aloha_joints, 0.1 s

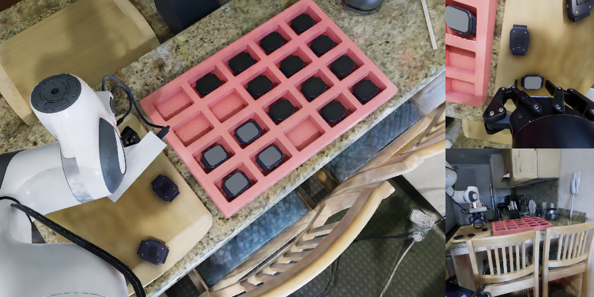R joints 27 11 -9 -113 2 125 -35, 562 183 37, -2 -1 -100, -77 63 1, 76. Camera 308 -38 848, 35 0 -94, 0 -100 0
[0.470, 0.200, -0.162, -1.974, 0.033, 2.174, -0.609, 0.85]

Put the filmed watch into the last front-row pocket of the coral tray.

[0.470, 0.192, -0.160, -2.008, 0.042, 2.219, -0.606, 0.85]
